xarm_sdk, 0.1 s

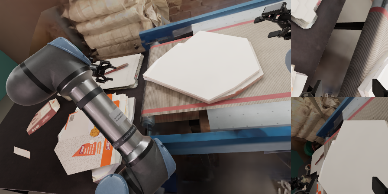R 641 -103 440, 48 74 -48, 5 -57 -82, 88. L 638 656 268, 39 -60 -70, 48 -53 71, 80. Camera -7 5 899, 53 44 -73, 26 -90 -35
right.set_servo_cartesian([641.3, -102.9, 440.3, -120.3, -17.9, -22.9])
right.set_gripper_position(850)
left.set_servo_cartesian([637.9, 655.7, 267.6, 134.9, 4.6, 37.6])
left.set_gripper_position(779)

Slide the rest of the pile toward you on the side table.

right.set_servo_cartesian([641.3, -103.0, 440.2, -120.3, -17.9, -22.9])
left.set_servo_cartesian([594.4, 783.9, 216.6, 146.7, 7.2, 46.8])
left.set_gripper_position(782)
